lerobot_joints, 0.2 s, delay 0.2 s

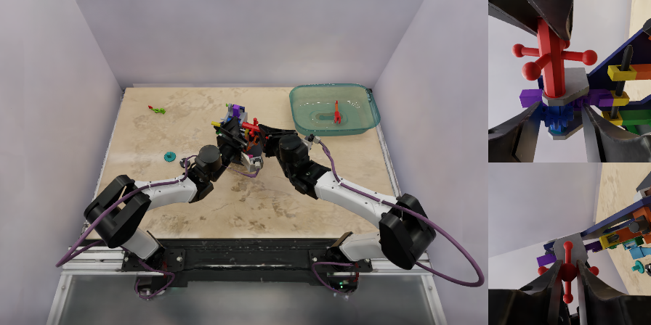R joints 42 77 47 14 27 107, 360 -48 241, 94 23 -27, -30 9 -95, 18. L joints -44 89 40 49 -10 91, 378 36 238, 83 -55 -1, 0 1 -100, 45. Camera -155 12 954, 48 0 -87, 0 -100 0
{"right_j1.pos": 41.5, "right_j2.pos": 77.1, "right_j3.pos": 46.7, "right_j4.pos": 13.8, "right_j5.pos": 27.0, "right_j6.pos": 106.7, "right_grip.pos": 21, "left_j1.pos": -43.6, "left_j2.pos": 89.1, "left_j3.pos": 40.2, "left_j4.pos": 49.3, "left_j5.pos": -9.9, "left_j6.pos": 91.3, "left_grip.pos": 52}

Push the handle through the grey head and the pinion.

{"right_j1.pos": 41.1, "right_j2.pos": 77.2, "right_j3.pos": 46.4, "right_j4.pos": 14.4, "right_j5.pos": 27.2, "right_j6.pos": 106.2, "right_grip.pos": 0, "left_j1.pos": -43.9, "left_j2.pos": 86.7, "left_j3.pos": 37.6, "left_j4.pos": 50.2, "left_j5.pos": -10.5, "left_j6.pos": 91.3, "left_grip.pos": 58}
